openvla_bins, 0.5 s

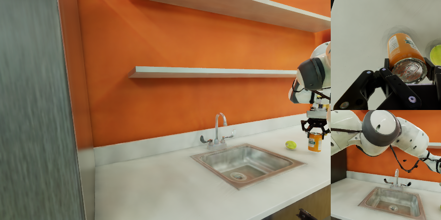R 862 157 922, 12 96 26, -84 -4 55, 57. Camera 522, -4 -99 -13

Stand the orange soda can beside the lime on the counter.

128 134 129 128 127 128 50
